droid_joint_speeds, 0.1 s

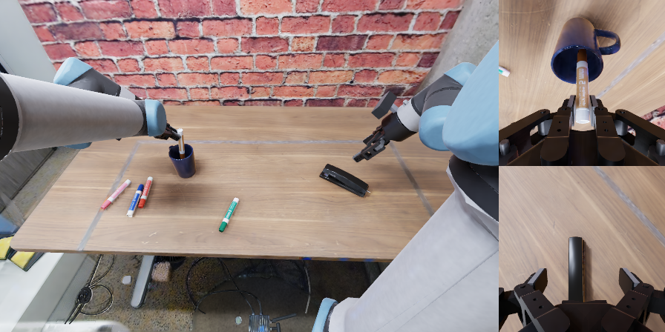R joints -211 -80 114 -126 -65 -84, 558 -301 155, 25 35 -90, 81 -59 0, 85. L joints -178 -71 108 -143 -123 241, 607 272 175, 26 -54 -80, 90 44 0, 16. Camera 39 24 639, 68 2 -73, 2 -100 -1

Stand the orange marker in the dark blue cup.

[0.00, 0.00, 0.00, 0.00, 0.00, 0.00, 0.00, 0.02, 0.09, 0.04, -0.12, -0.01, 0.02, 1.00]
